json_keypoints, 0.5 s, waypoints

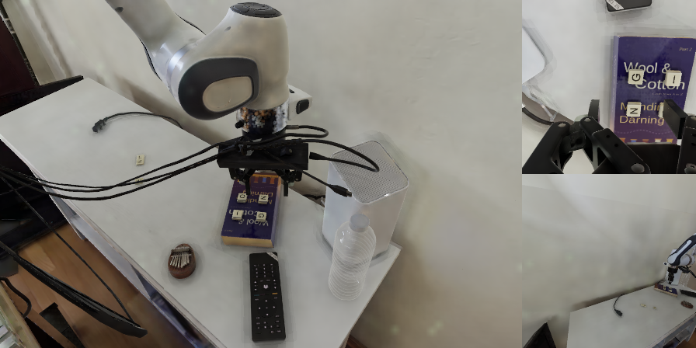R 523 -303 97, 0 -1 -100, -58 81 -1, 66. Camera 181 -616 595, 52 50 -70, 66 -75 -5
{"arm": {"points": [523.1, -301.6, 216.7, 547.7, -338.0, 97.0, 497.4, -268.2, 96.5]}}

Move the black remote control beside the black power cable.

{"arm": {"points": [380.9, -426.7, 237.3, 418.6, -462.0, 117.2, 343.6, -390.6, 117.4]}}
